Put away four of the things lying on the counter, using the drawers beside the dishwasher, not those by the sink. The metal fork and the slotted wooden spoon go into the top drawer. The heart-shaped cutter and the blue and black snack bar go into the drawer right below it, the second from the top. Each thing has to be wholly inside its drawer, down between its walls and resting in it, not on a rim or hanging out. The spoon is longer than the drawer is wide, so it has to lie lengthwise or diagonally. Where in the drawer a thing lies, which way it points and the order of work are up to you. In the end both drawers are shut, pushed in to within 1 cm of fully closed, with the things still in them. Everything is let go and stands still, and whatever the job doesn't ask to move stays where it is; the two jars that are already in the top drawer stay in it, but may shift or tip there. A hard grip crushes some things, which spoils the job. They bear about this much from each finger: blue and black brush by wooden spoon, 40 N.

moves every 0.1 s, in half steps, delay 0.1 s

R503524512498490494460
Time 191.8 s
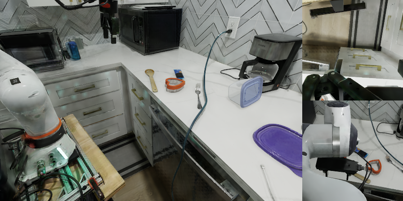C535 R452545432486599498445494583088e378479347

R507548522495480490460
R508572533491468483460
R510586539489462481460
R511592541489460479468
R515592541489458479479
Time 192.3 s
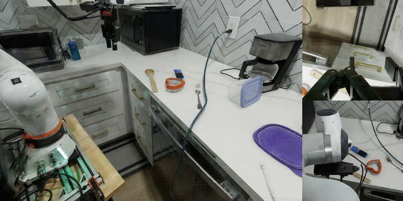C535 R453555437494600494434501575048e380479349

R516590539489458479489
R516588539489458479500
R515586541489458479500
R515586541489458479500
R515586543489458479500
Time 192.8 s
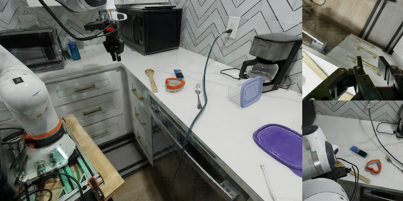C535 R455572445510599488419515556031e384478354

R513586543491458481500
R513588543491458481500
R513588543489458481500
R513588543489458481500
R513588545489460481500
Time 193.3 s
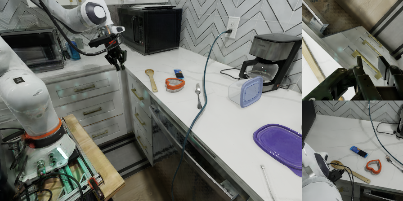C535 R457588452526596486410529532031e390477363

R513588547491462481500
R513588549491464479500
R513590549493464480500
R513592549493464482500
R513592549493466482500
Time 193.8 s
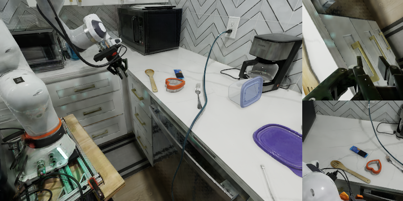C535 R459604460542590489410543505031e398479374

R513592551493466482500
R515590555493466482500
R514586561495466484500
R511564553497476490500
R509558551499480490500
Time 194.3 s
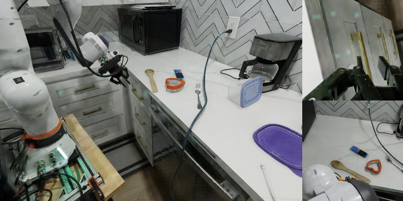C535 R460620466555583495418553481031e408483385

R511548547499482490500
R511544543499482490500
R512540537499486490500
R512534533499488490500
R512528529499492490500
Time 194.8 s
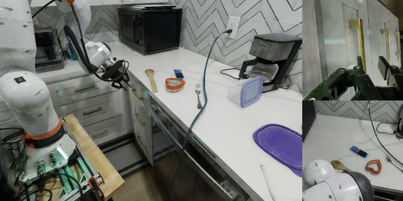C535 R460629471559581501424556469031e414488393

R512522527501494492500
R512520525501494492500
R515518523501494492500
R515518523501494492500
R513514521501496492500
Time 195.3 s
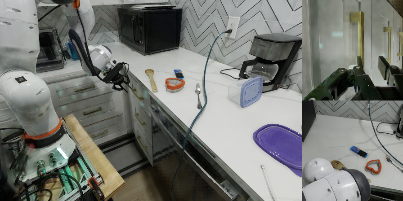C535 R461634474561579503427558463031e417491397

R511508519502498494500
R509504515
R511500513
R511500513
R509498513
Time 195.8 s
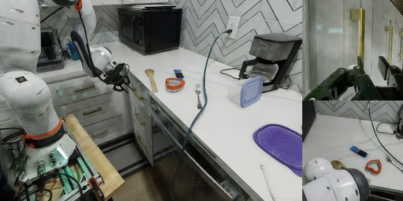C535 R461635475562578504429559462031e418492399

R507500510
R504502506
R502502504
hold
hold
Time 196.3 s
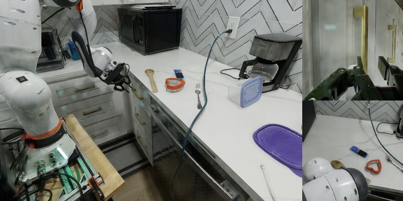C535 R462635476563577505429560463031e418493400

hold
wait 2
R514514499
R528530500
R534538500
R532544502
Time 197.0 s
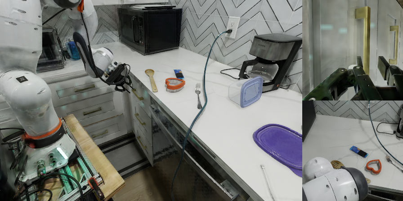C535 R465637476564576505430561463032e419494401

R528542506
R524540508
R516530507
R510522507
R504514506
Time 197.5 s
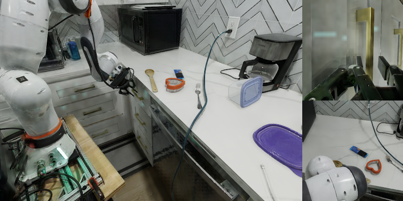C535 R470643476565576504431561462032e423498404

R500508506
R498504504502500504468
R498504502502500504468
R498504502502500504472
R498504502502500504483
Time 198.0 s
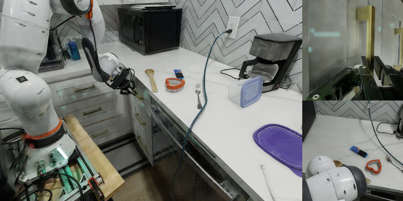C535 R470644476565576504431561462016e424499405

R496504502502500504485
R496504502502500504485
R496504502502500504485
R496504502
R496504502
R496504502
R496504502
R473504488
R449504477
R422504461
R397504447
R374504436
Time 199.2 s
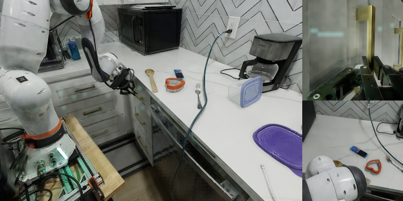C535 R469644476565576505431562463015e423498405

R360504429
R356504427
R356504427
R358504427498500506490
R360504429498500506490
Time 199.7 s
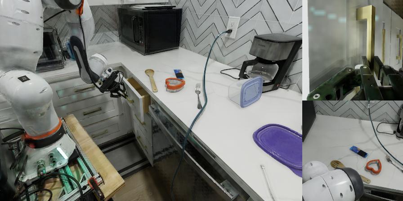C535 R454644467566575505431563463015e417494402

R362504431498500506490
R364504431498500506490
R364504431498500506490
R366504431500500506490
R366504433499498508490
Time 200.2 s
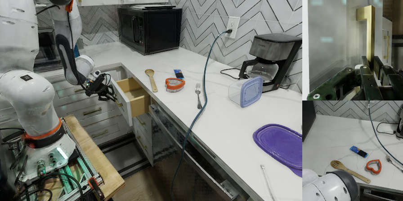C535 R437644458566575504431563463015e409491400

R368504433499498508490
R368504433499498508490
R368504433499498508490
R368504433500498506490
R370504436500498506490
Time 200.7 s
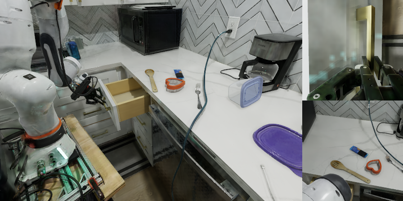C535 R420644449566575504431563463015e402488399

R378504438500498506490
R387504445500498506490
R401504452500498506490
R414504458500498506490
R426504465500498506490
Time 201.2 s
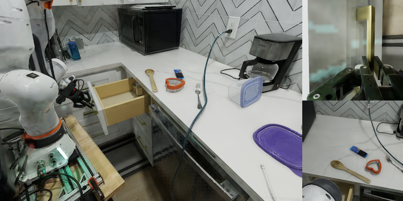C535 R404643441566575504431563463015e396487398

R438504472500498506490
R447504477500498506490
R453504479500498506490
R463504486500498506490
R471504488500498506490
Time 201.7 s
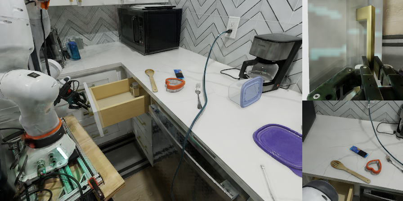C535 R400643439566575504431563463015e394487397

R476504492500498506490
R482504495500498506490
R486504497500498506490
R486504497500498506490
R486504497500498506490
R486504497500498506490
R486504497500498506490
R486504497500498506490
R486504497500498506490
R486504497500498506490
R486504497500498506490
R486504497500498506490
R486504497500498506490
R486504497500498506490
R486504497500498506490
R486504497500498506490
R488500497500498506515
R492496497500498506515
R492496497500498506515
R494496498500498506514
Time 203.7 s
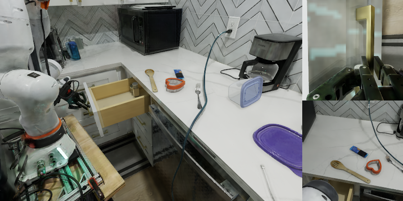C535 R399644439565576505431562463021e394487397

R484464495
R470434492
R478386493500502504500
R493348492501504508500
R529324492503506508500
